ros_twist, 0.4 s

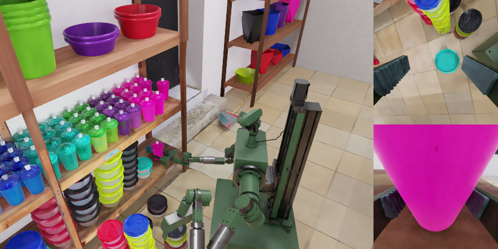R 752 -453 40, 89 -42 -15, -43 -90 0, 73. L 416 469 385, 28 -2 -96, -66 -73 -18, 86. Base. Head -33 28. Camera 210 1239 1535, 15 -81 -56, -98 -18 0

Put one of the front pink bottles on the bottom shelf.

right_twist: {linear: {x: 0.003, y: -0.005, z: 0.006}, angular: {x: 0.00, y: -0.01, z: 0.00}}
right_gripper: {position: 0.086}
left_twist: {linear: {x: 0.000, y: 0.000, z: 0.000}, angular: {x: 0.00, y: 0.00, z: 0.00}}
left_gripper: {position: 0.086}
cmd_vel: {linear: {x: 0.000, y: 0.000}, angular: {z: 0.000}}
head: {pan: 0.00, tilt: 0.00}
